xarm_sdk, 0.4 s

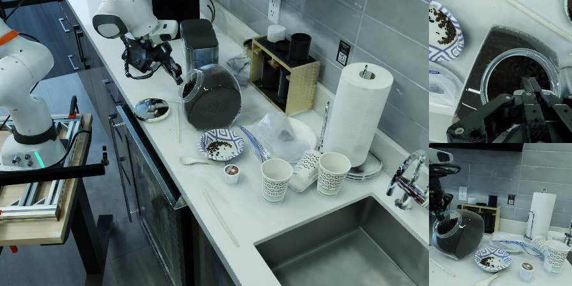R 466 88 182, 41 10 -91, -51 85 -14, 3. Camera 506 -1091 921, 5 76 -65, 100 -6 0
arm.set_servo_cartesian([465.5, 88.1, 181.5, -171.5, 23.3, -145.9])
arm.set_gripper_position(31)

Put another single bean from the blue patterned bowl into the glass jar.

arm.set_servo_cartesian([485.5, 95.7, 152.0, -169.8, 24.0, -148.1])
arm.set_gripper_position(1)
